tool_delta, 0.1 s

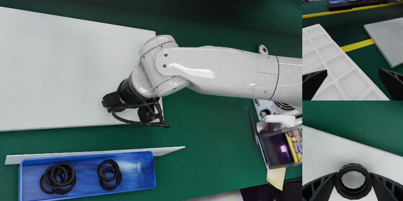R 244 681 254, 0 100 0, -89 0 -46, 51. L -238 563 78, 21 56 80, 97 -1 -24, 90. Camera 717, 42 84 34, 89 -45 0

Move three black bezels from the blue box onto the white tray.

R500501505500501500539
